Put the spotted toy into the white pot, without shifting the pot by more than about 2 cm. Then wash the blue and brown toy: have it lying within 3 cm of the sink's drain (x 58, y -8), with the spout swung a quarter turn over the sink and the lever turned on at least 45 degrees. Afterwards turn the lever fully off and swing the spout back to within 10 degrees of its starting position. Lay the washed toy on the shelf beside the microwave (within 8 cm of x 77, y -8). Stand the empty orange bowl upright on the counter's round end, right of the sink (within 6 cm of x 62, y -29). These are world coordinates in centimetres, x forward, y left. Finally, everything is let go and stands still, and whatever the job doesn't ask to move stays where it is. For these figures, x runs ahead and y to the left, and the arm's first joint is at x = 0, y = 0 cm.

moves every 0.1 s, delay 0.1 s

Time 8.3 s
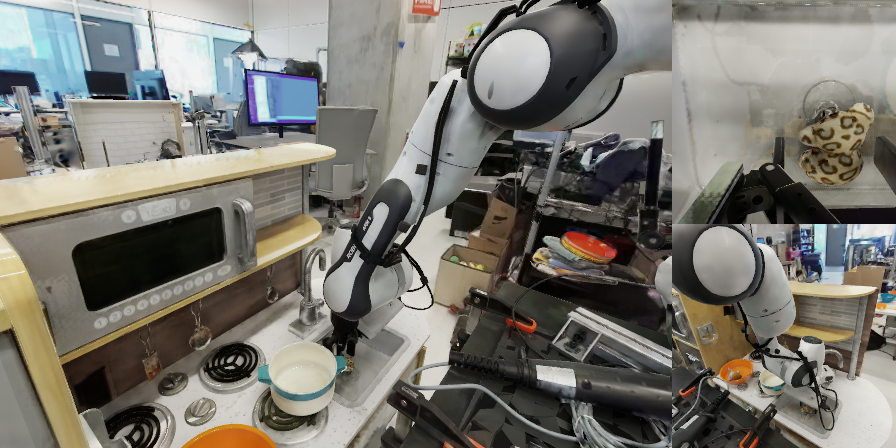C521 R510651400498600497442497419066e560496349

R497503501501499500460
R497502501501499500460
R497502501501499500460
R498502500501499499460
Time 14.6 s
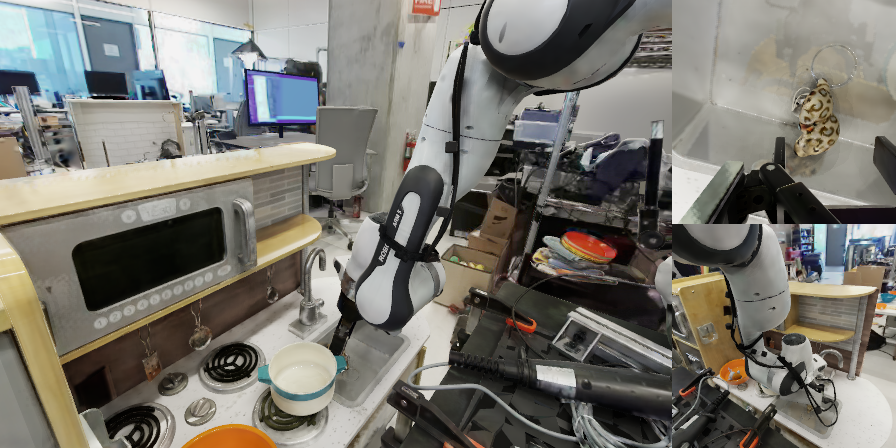C521 R508638400480597516465508407065e562484350

R500504502
hold
hold
R500498499
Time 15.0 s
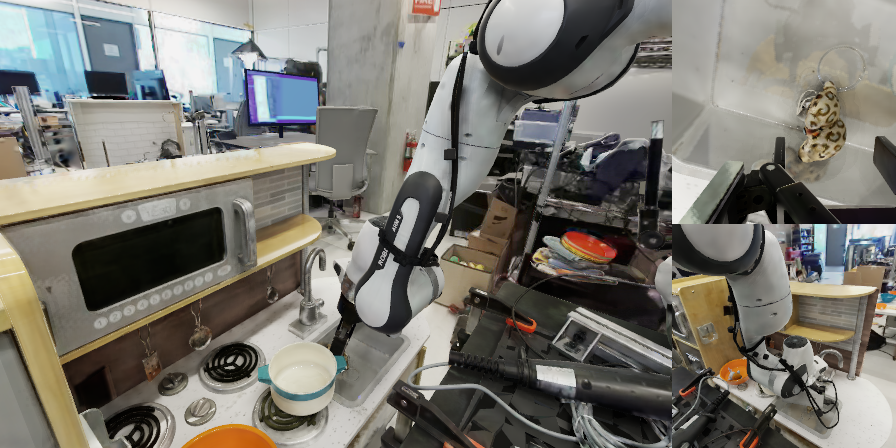C521 R508639401480597516466508406065e562486350

R500498499
R501498499
R501498499
R501498499
R501498499
R501498499
R501498499
R501503499
R501508498
R499515499
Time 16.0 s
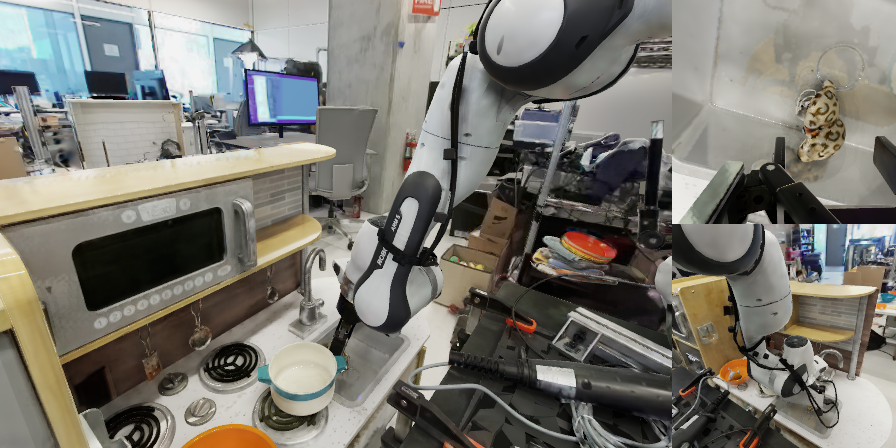C521 R508639401480597515466508406065e562487350

R497523501
R495527503
R493529505
R492527506
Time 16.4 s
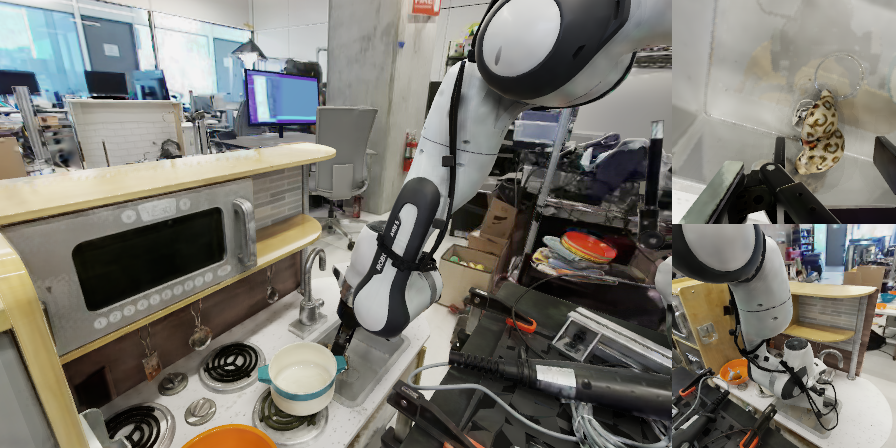C521 R508644400481597515466507406065e562490350

R492523506
R493518506
R494514505
R495511504502500501460
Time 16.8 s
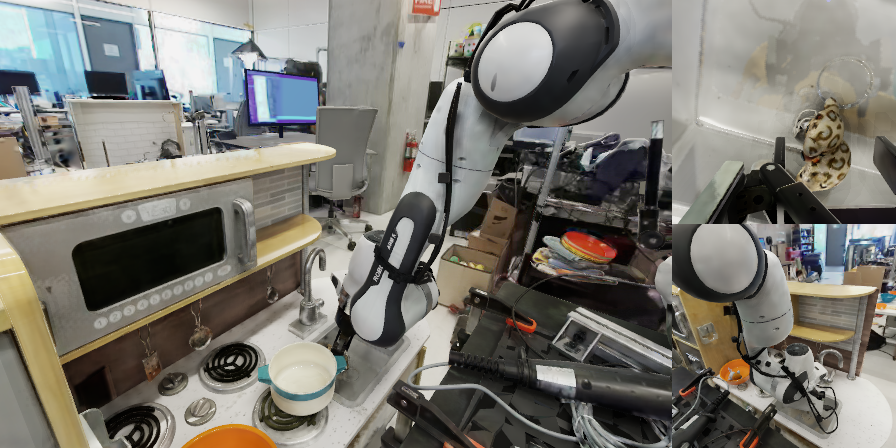C521 R507648401481597515466507406065e562494350

R495508503502500501460
R496507502501500501460
R496506502501500501460
R496506502501500501460
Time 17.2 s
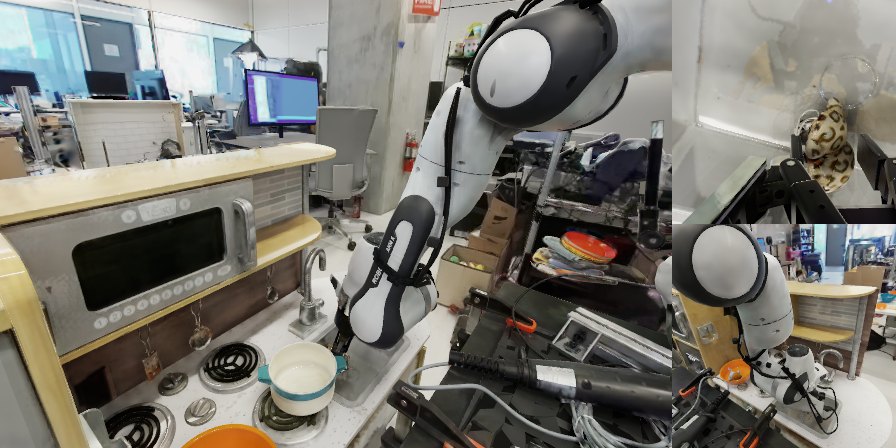C521 R507648402481597515465507406040e562495350

R497506501501500501465
R498506500501500501474
R499506499501499500474
R500506499501499500474
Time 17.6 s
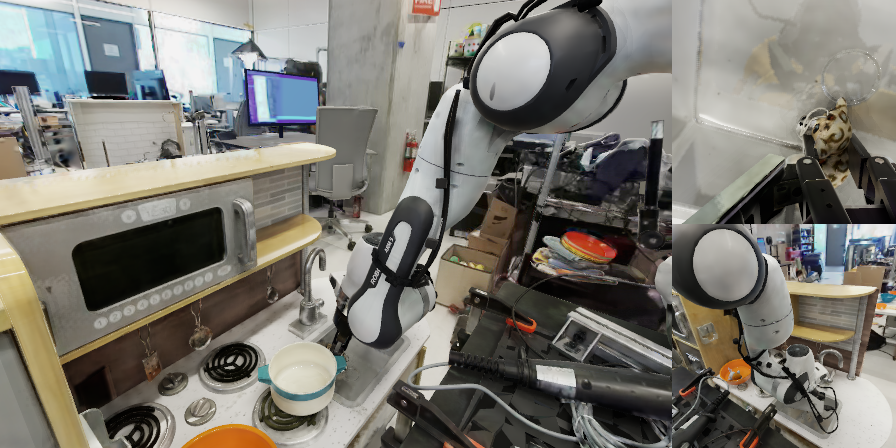C521 R506649402480597515465508407026e562496350

R500506499
R501506499
R501506498
R501505498
R504485495
R506465491
R509446488
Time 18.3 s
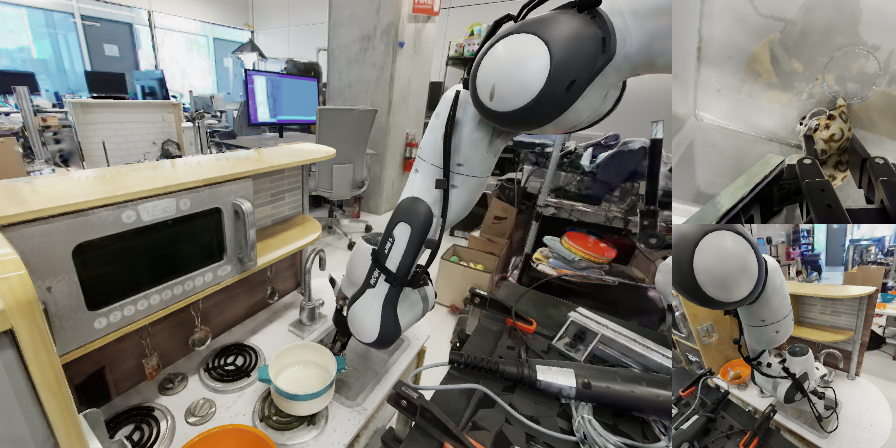C521 R505648402480597516466508406026e562494350

R512428485
R515416483
R517431484
R520431481
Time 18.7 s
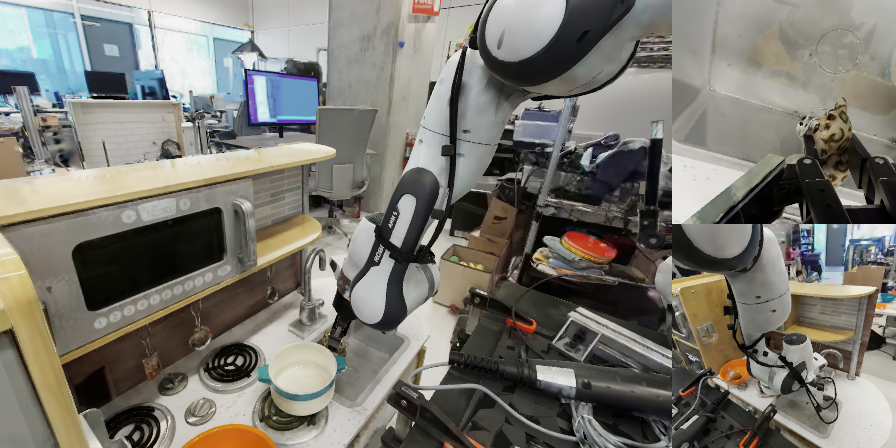C521 R505632401478596517467509406026e562481349

R522431479
R523426477
R521439480
R519455483499502499490
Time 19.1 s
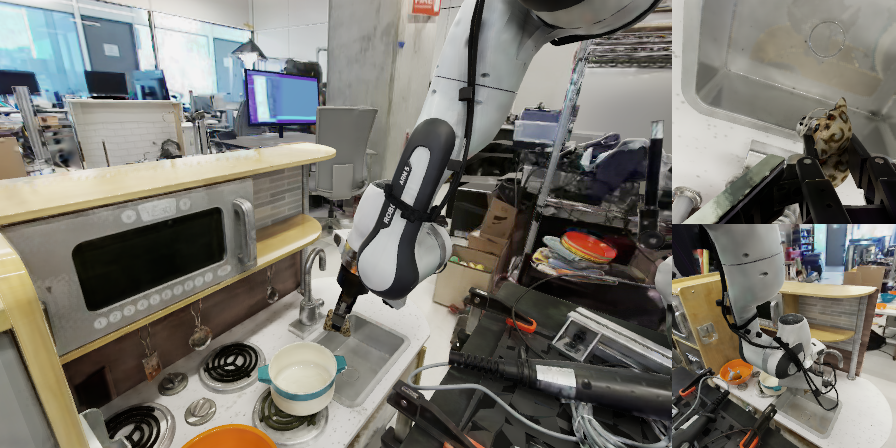C521 R506619399478596517468509406026e563468347

R517473485498503498490
R515485487498503498490
R513490489498503499490
R512490491498503499490
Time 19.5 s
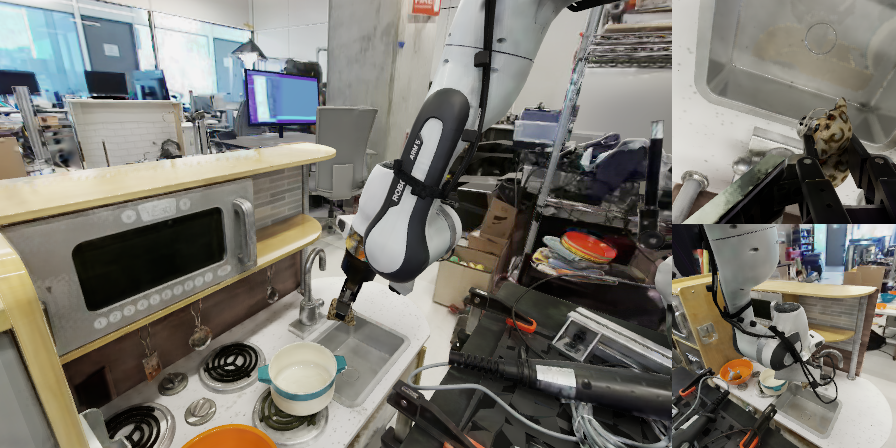C521 R508612397479596517468509406026e565460345

R510490493
R507491496
R505494498
R503498499
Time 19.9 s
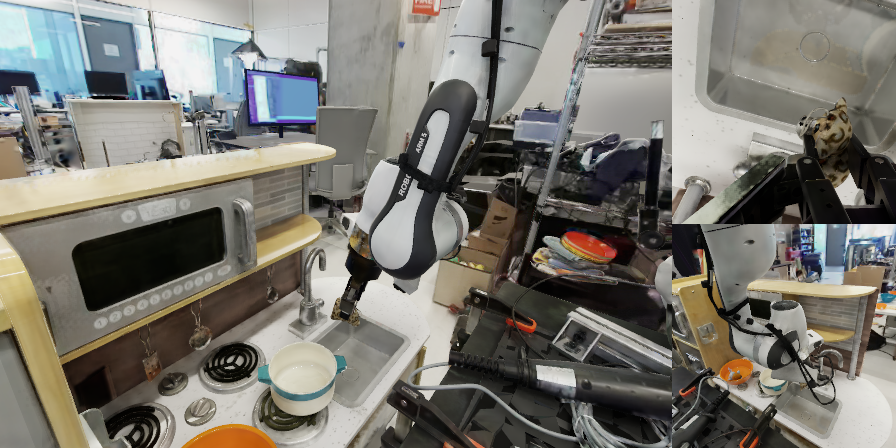C521 R510610395479597516465508407026e566458344

hold
R499503501
R498503501
R498503501
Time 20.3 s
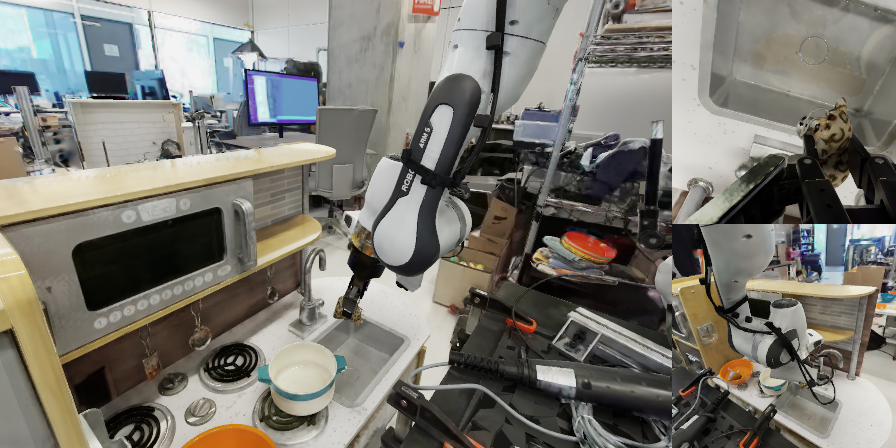C521 R512609395480597516465508407026e566456344

R497502502
R498502502
R498502502
R498502502
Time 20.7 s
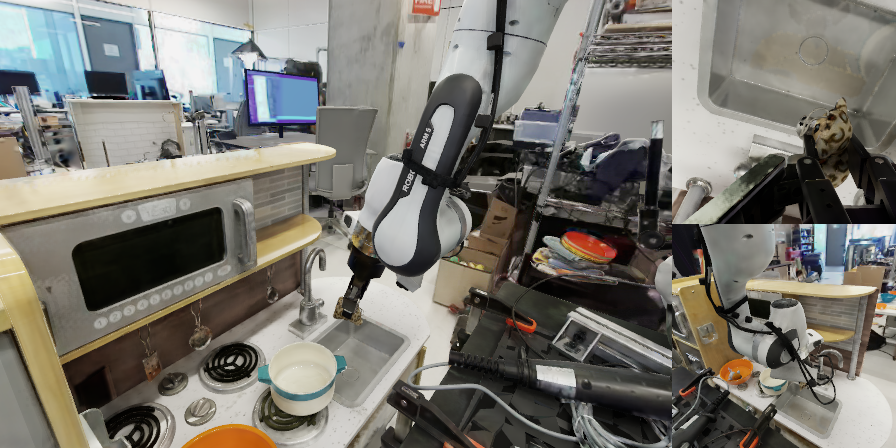C521 R512609395480597516465508407026e566456344

R497502502
R497503501
R498503501
R498503500
R499503500
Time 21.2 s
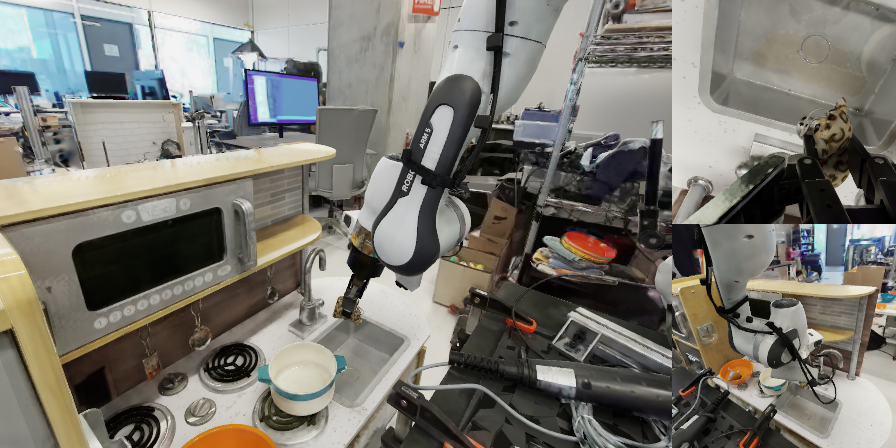C521 R511609395480597516465508407026e566456344

hold
hold
hold
hold
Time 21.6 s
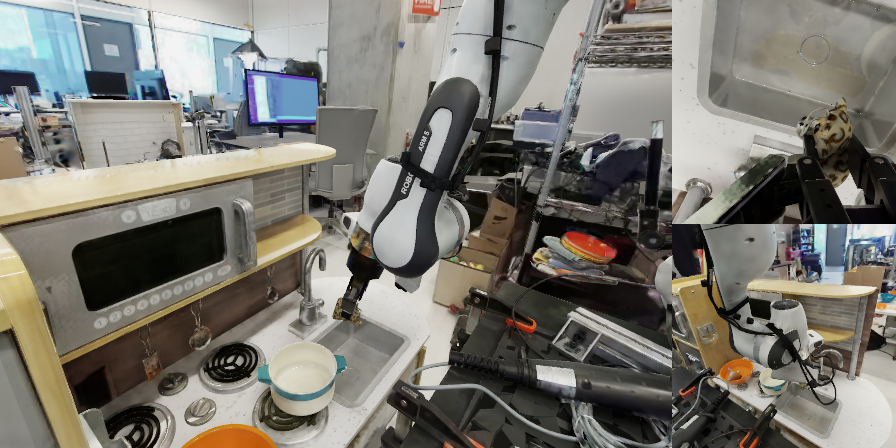C521 R511610395480597516465508407026e566457344

hold
R491496488498503498490
R482494476495506496490
R479493471494507494490
R475490465494509493490
R475488463493510493490
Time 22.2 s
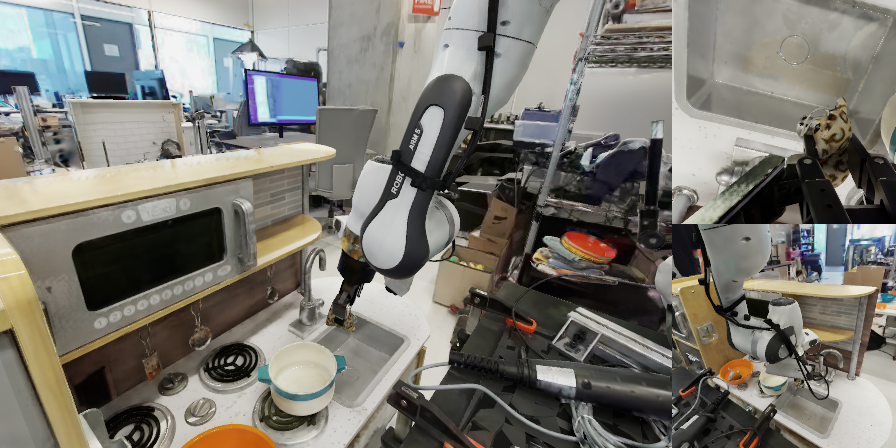C521 R505611388484598511461504408026e562457341

R480488469494509493490
R481488469494509493490
R482490468495509493490
R485491472495508493490
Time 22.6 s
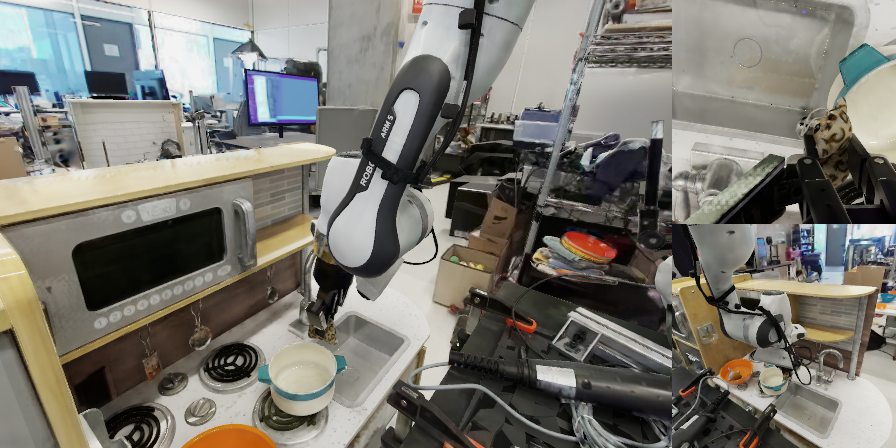C521 R497609378490599505454500411026e557455334

R482492468495509493490
R480493466495509493490
R483493470495508494490
R489506480497506496490
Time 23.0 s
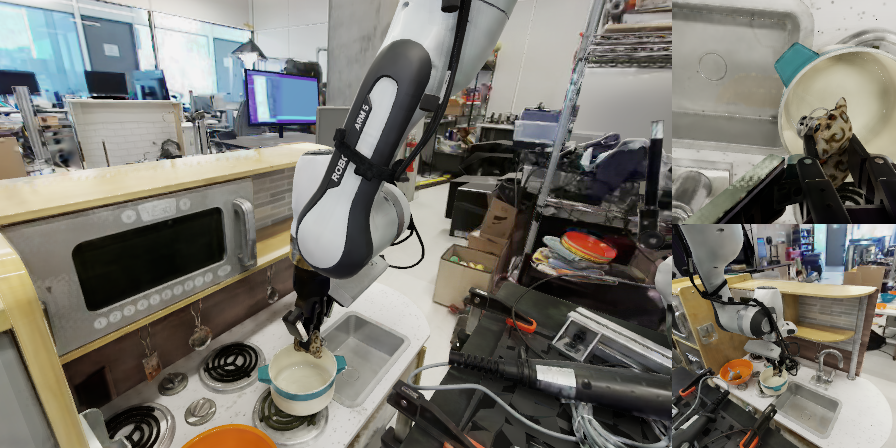C521 R491609367496600501448499415026e553455329

R496517491498504498490
R502523499499503498490
R504527502
R501526503
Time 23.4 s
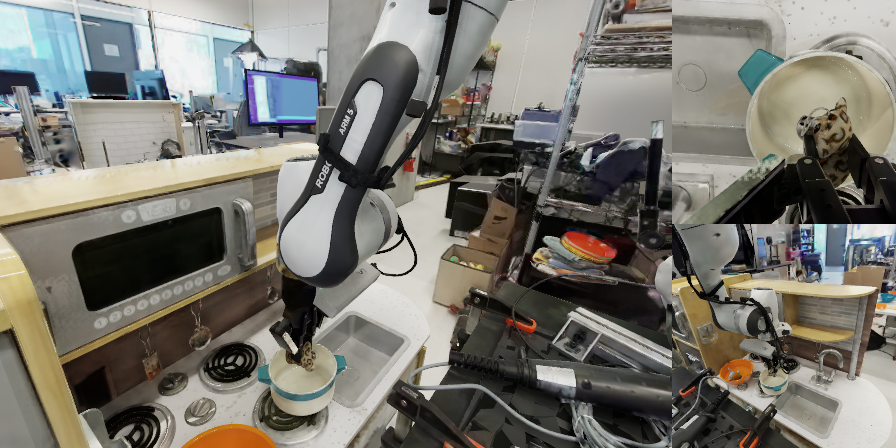C521 R490612364498600499446498416026e551457328

R498522502
R497518502
R497514502
R497512502
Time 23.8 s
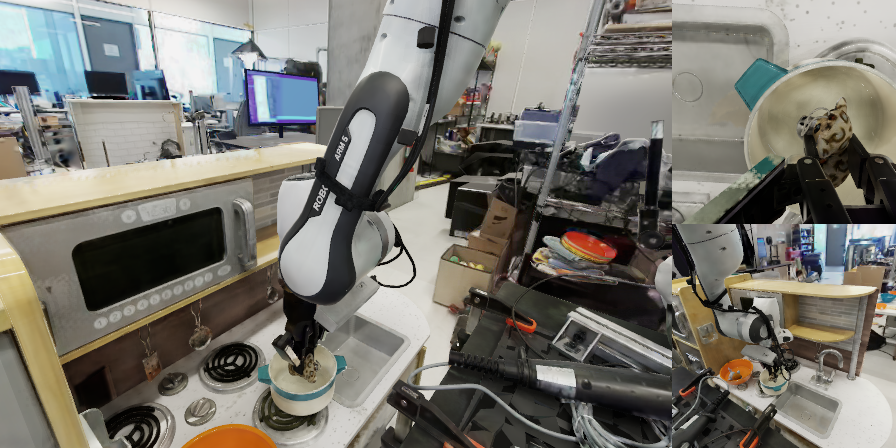C521 R490619364500600498446498416026e549462329

R497511502
R497511502
R497508502
R497507502
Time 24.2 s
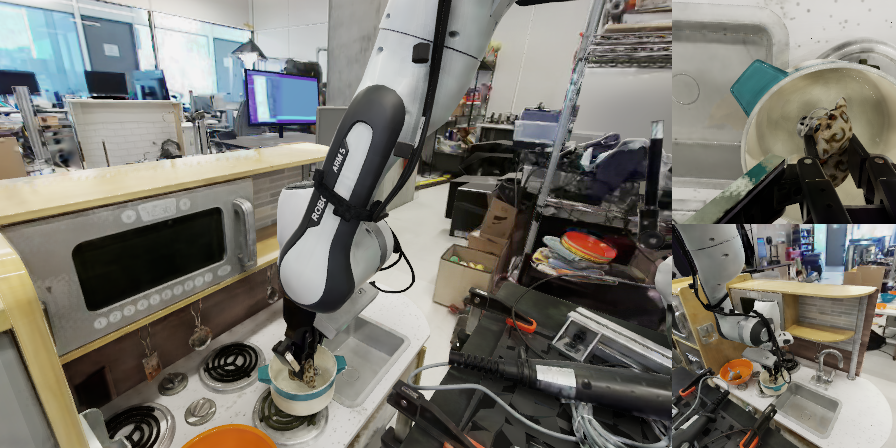C521 R490621364500600498446498416026e548465329

R497506502
R497504502502501501520
R497503502502501501520
R498502502501501501520
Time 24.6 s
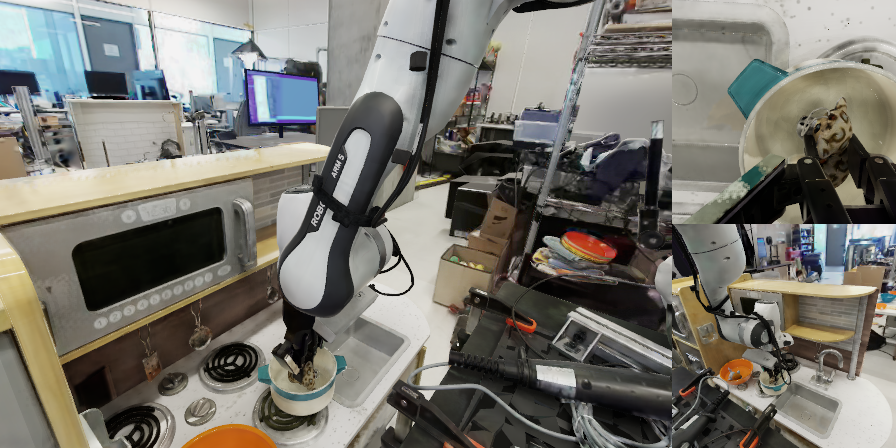C521 R490623365500600498446498416032e548466330

R498502502501501501513
R498502502
R499502501
hold
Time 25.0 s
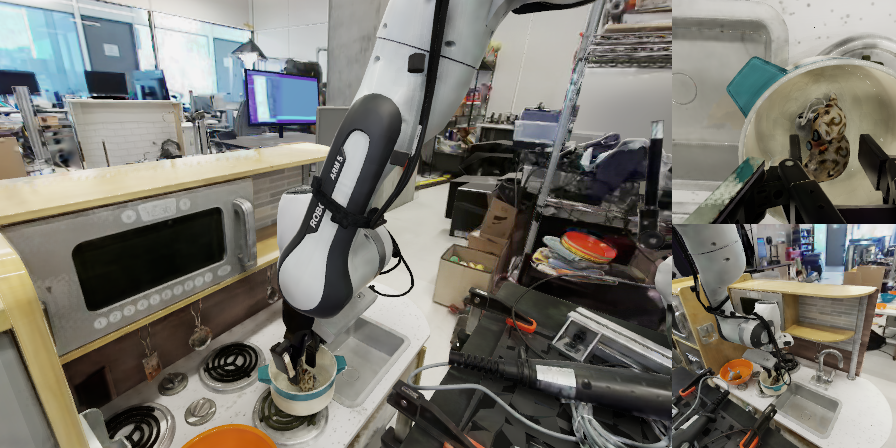C521 R490623365499600499444498417046e547466329

hold
hold
hold
hold
